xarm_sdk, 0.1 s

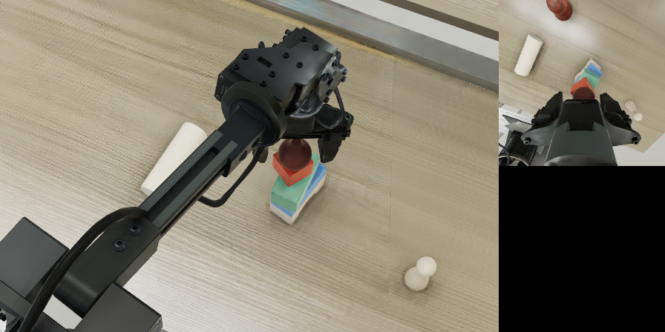R 299 -74 143, -3 0 -100, 41 -91 -1, 49. Camera 7 -152 827, 35 15 -93, 39 -92 0
arm.set_servo_cartesian([298.7, -73.7, 143.5, -179.3, 1.6, 24.4])
arm.set_gripper_position(829)

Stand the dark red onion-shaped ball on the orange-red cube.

arm.set_servo_cartesian([301.4, -74.1, 181.0, -181.1, -0.3, 24.5])
arm.set_gripper_position(843)
